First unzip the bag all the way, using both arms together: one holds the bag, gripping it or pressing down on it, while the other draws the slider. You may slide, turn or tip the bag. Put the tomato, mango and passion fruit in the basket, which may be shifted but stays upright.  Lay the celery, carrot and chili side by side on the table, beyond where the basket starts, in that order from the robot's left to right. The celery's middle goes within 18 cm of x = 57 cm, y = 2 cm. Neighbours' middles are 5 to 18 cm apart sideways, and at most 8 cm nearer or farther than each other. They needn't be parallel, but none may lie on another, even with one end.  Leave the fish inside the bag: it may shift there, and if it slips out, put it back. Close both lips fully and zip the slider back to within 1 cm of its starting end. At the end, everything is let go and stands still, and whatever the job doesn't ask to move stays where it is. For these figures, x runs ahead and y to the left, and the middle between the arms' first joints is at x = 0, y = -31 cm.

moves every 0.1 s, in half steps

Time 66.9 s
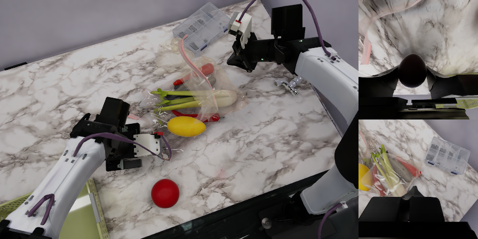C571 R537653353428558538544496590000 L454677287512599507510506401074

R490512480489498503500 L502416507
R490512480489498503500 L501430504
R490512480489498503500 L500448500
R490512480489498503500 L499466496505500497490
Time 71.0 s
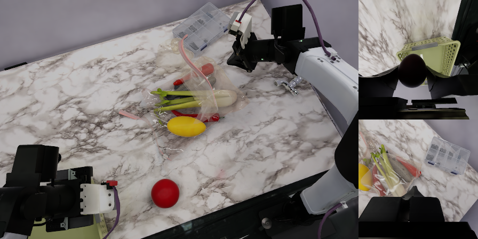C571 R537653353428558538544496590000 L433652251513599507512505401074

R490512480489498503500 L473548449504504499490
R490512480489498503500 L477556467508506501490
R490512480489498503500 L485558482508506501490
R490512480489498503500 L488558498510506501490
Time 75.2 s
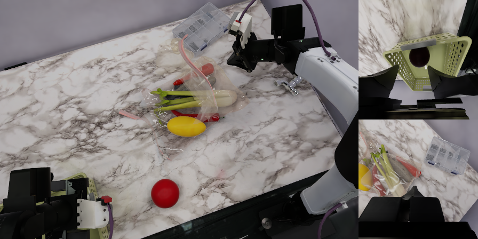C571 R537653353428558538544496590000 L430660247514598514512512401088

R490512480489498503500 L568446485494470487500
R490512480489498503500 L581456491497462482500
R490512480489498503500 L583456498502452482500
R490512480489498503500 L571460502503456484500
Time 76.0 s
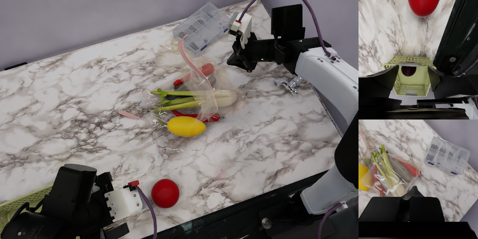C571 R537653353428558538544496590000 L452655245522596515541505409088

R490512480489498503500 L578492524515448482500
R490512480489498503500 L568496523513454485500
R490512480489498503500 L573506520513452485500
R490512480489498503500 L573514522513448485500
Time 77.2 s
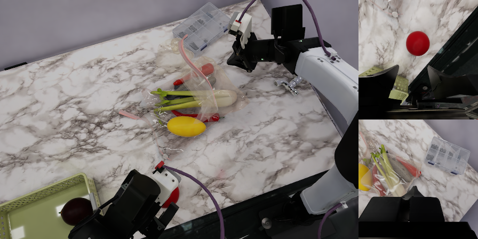C571 R537653353428558538544496590000 L479661247526591533578500438088

R490512480489498503500 L534504520513476494500
R490512480489498503500 L529502520513478494500
R490512480489498503500 L527502521512480496500
R490512480489498503500 L525502519510482495500
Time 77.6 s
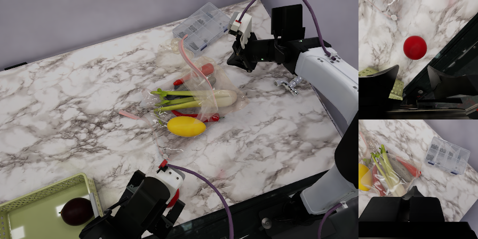C571 R537653353428558538544496590000 L483663248525590536583499444088

R490512480489498503500 L523500518510482495500
R490512480489498503500 L523498518512484496500
R490512480489498503500 L519494519512486496500
R490512480489498503500 L513494517511490497500
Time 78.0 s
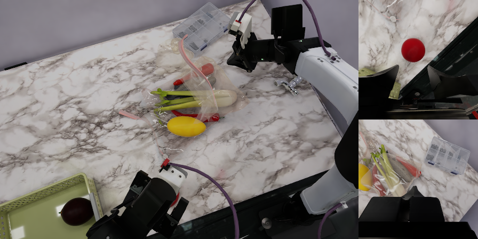C571 R537653353428558538544496590000 L486664248525589537585498448088

R490512480489498503500 L508494515511492497500
R490512480489498503500 L508494515511492497500
R490512480489498503500 L506494513509494499500
R490512480489498503500 L506492513509494499500
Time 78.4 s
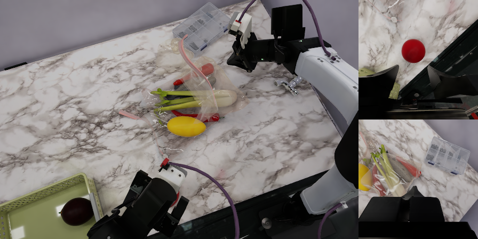C571 R537653353428558538544496590000 L486664249524589539586499449088

R490512480489498503500 L506492513509496499500
R490512480489498503500 L505492510507496498500
R490512480489498503500 L502494507
R490512480489498503500 L501496503
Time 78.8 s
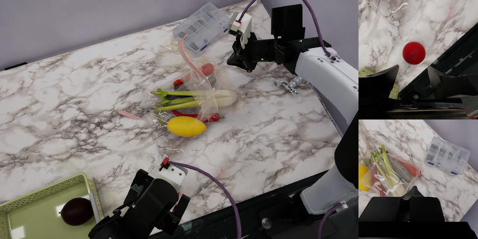C571 R537653353428558538544496590000 L487664250524588542587500451088

R490512480489498503500
R490512480489498503500
R490512480489498503500
R490512480489498503500 L506522508
R490512480489498503500 L511542516
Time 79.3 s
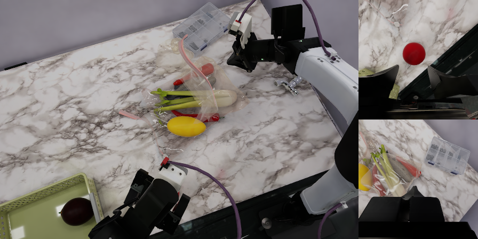C571 R537653353428558538544496590000 L487664251524587543587500451088

R490512480489498503500 L511546518
R490512480489498503500 L513552519
R490512480489498503500 L512542521
R490512480489498503500 L512536521
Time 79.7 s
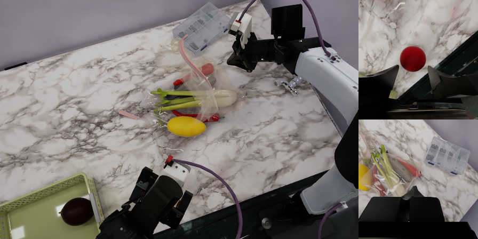C571 R537653353428558538544496590000 L489670253524587542587500451088

R490512480489498503500 L509532518
R490512480489498503500 L508528515
R490512480489498503500 L504526514
R490512480489498503500 L502526513
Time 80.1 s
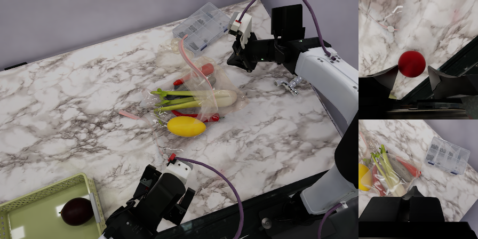C571 R537653353428558538544496590000 L491674255524587543587500451088

R490512480489498503500 L501528511
R490512480489498503500 L501528511
R490512480489498503500 L499524510
R490512480489498503500 L496518507
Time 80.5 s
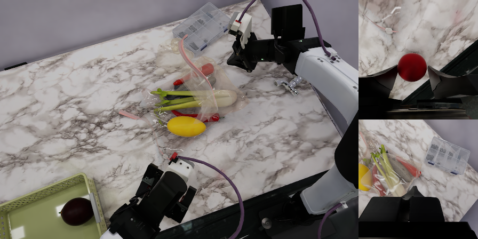C571 R537653353428558538544496590000 L492676256524587543587500451088

R490512480489498503500 L494514504
R490512480489498503500 L494512504
R490512480489498503500 L493512502
R490512480489498503500 L491514501
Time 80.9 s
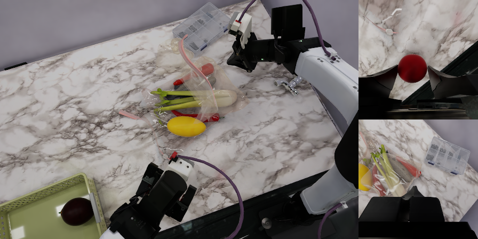C571 R537653353428558538544496590000 L491677257524587544587500451088

R490512480489498503500 L494512500
R490512480489498503500 L496508499
R490512480489498503500
R490512480489498503500
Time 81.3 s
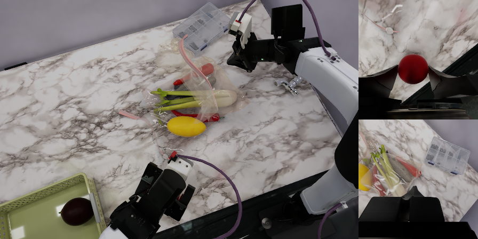C571 R537653353428558538544496590000 L491678257524587543587500451088

R490512480489498503500
R490512480489498503500
R490512480489498503500
R490512480489498503500
R490512480489498503500 L500500500500500500460
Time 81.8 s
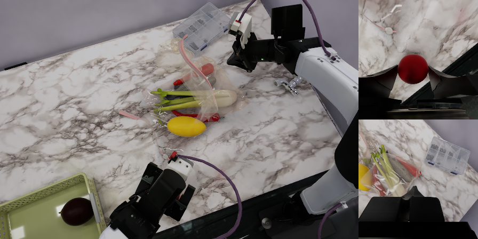C571 R537653353428558538544496590000 L491678257524587542587500450084

R490512480489498503500 L500500500500500500460
R490512480489498503500 L500500500500500500460
R490512480489498503500 L500500500500500500460
R490512480489498503500 L500500500500500500460
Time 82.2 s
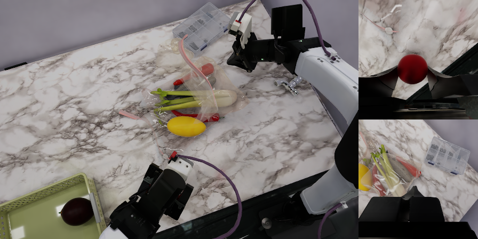C571 R537653353428558538544496590000 L491678257524587542587500450078

R490512480489498503500 L500500500500500500460
R490512480489498503500
R490512480489498503500
R490512480489498503500 L500480500
R490512480489498503500 L500460500
R490512480489498503500 L500434500
R490512480489498503500 L502410501
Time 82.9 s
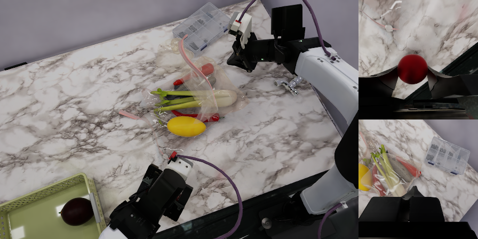C571 R537653353428558538544496590000 L490677256523589541587501450078

R490512480489498503500 L506414506
R490512480489498503500 L504436506
R490510480489498503500 L500464500
R490512480489498503500 L499478497
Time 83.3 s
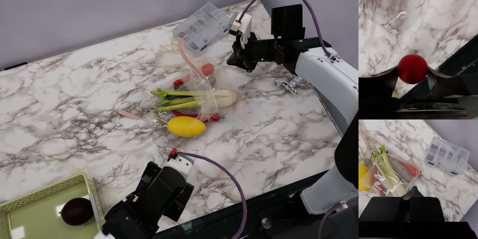C571 R537653353428558538544496590000 L490670256523588541587500450078

R490512480489498503500 L502474501
R490512480489498503500 L505474504
R490512480489498503500 L506474506
R490512480489498503500 L508476509506500496490
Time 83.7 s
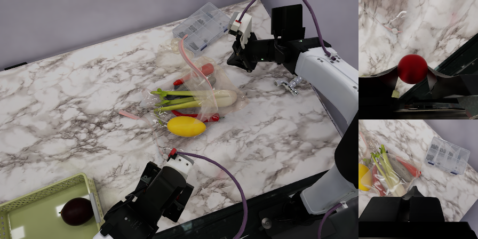C571 R537653353428558538544496590000 L490668256523588541587500450078

R490512480489498503500 L504484506
R490512480489498503500 L502494501
R490512480489498503500
R490512480489498503500
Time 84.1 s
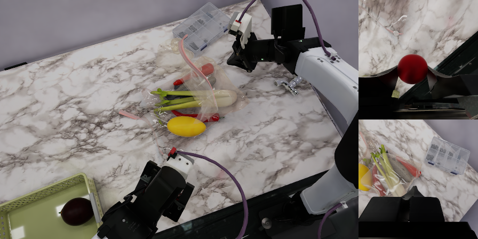C571 R537653353428558538544496590000 L491667257524587542587500451078

R490512480489498503500
R490512480489498503500
R490512480489498503500 L467478485497492501490
R490512480489498503500 L432456469495486503490
R490512480489498503500 L399436454493480502490
R490512480489498503500 L384432445489476503490
